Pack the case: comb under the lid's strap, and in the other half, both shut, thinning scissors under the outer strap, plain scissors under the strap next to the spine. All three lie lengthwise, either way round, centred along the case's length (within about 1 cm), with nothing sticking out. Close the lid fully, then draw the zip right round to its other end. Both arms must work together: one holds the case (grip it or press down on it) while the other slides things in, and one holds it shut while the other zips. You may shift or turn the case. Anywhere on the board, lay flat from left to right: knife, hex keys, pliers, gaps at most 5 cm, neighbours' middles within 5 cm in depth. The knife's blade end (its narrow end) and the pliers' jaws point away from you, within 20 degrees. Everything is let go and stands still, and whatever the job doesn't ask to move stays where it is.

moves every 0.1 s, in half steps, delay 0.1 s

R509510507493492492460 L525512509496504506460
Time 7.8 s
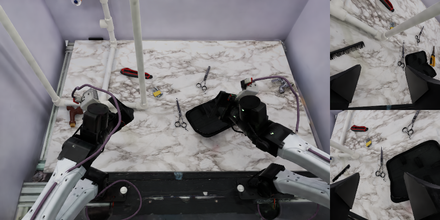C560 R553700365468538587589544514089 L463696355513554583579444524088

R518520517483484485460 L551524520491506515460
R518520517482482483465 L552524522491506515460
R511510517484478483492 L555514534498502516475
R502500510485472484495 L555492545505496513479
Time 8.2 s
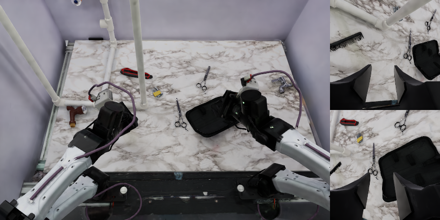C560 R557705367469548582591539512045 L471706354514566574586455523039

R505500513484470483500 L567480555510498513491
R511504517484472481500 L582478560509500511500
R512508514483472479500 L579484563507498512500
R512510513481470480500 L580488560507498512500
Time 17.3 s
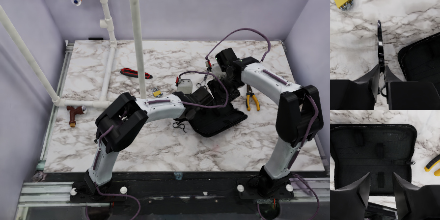C560 R568722381489597523588499547042 L519729376491581558600507506011

R491488510 L519458494508558488500
R491488510 L523452497509560485500
R492492507 L527446502511560480500
R495496504 L529442501511562480500
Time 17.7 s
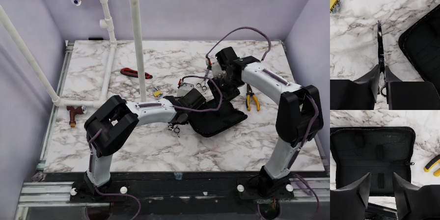C560 R568721382489596525589498546042 L517729372504583555598509480011

R496498500 L528444500511562480500
R497500499 L529446497511562480500
L527450493511564480500
L527450491511564480500
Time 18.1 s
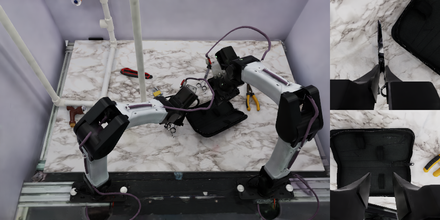C560 R567720383489596525589498546042 L517728370520584550589506454011

L529448491511564480500
L529448491513564480500
L528448489513564480500
L527450487511566478500
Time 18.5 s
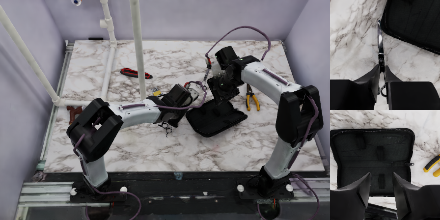C560 R567720383489596525589498546042 L517728368533585541573504432011

L524450486511566478500
L524450484511566478500
L521452478510566481500
L519454473510568481500
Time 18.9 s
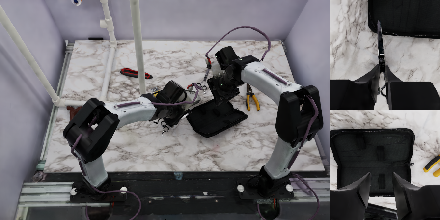C560 R567720383489596525589498546042 L518727367545584529552501415011

L517454472508568482500
L517452474508568482500
L520450481508550482500
L527448491510534481500
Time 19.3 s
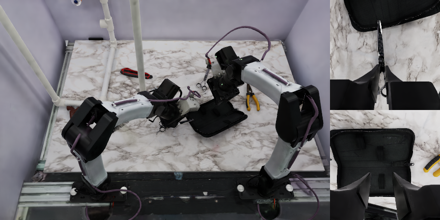C560 R567720383489596525589498546042 L516727363552584514527499404011

L530450499510522481500
L527452502508514482500
L527452504508510482500
L526452507507508480500
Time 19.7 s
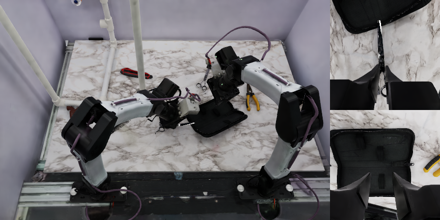C560 R567720383489596525589498546042 L517727361554584509518499402011

L525454507508506482500
L518460508507504486500
L515470509506500489500
L510484509504500494500
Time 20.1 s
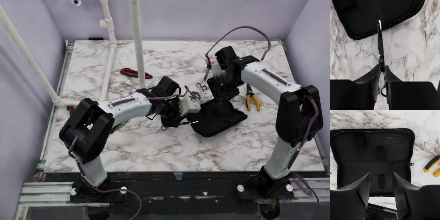C560 R567720383489596525589498546042 L519722361559580508515499401011

L502498506
L499504503
L499506503
L499506503
L498506501
L498506501
L498506501
L498506501
L498506501
L498506501
R497530499 L498504501
R496554500 L498506501
R496560500 L498504501
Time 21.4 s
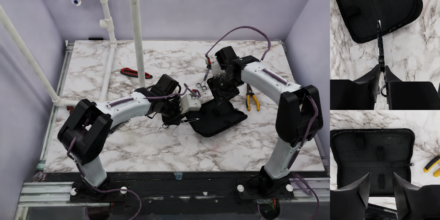C560 R567721383489596526589498546042 L520720362561579509514501401011

R497568497 L498504501
R496560500
R496552501504498500500
R496542500
